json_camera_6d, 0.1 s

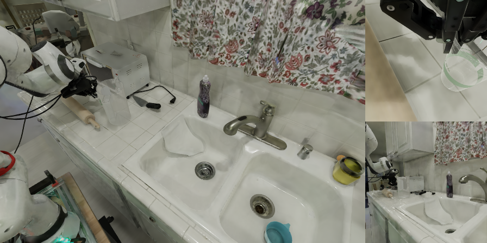R -483 -144 997, 19 42 89, 91 -41 -1, 7. Camera 687, 0 -71 -70
{"arm": {"position": [-0.483, -0.144, 0.997], "rotation": [-0.358, -0.814, 0.458, 0.914, -0.406, -0.006], "gripper": 0.007}}

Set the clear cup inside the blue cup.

{"arm": {"position": [-0.480, -0.146, 0.995], "rotation": [-0.360, -0.812, 0.458, 0.912, -0.410, -0.009], "gripper": 0.008}}
